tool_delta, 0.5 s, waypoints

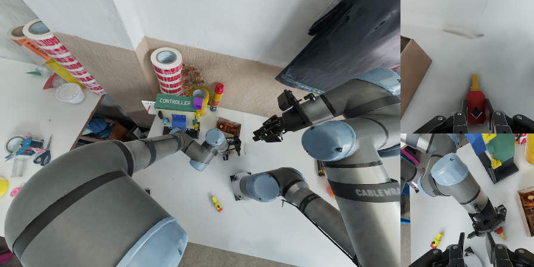R 263 435 177, -54 84 -11, 41 37 84, 33. L 226 738 183, 43 90 2, 6 -1 -100, 27. Camera 762, 7 92 38, 100 -7 0

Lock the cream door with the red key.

R500500500500500500501 L511498479500500500473
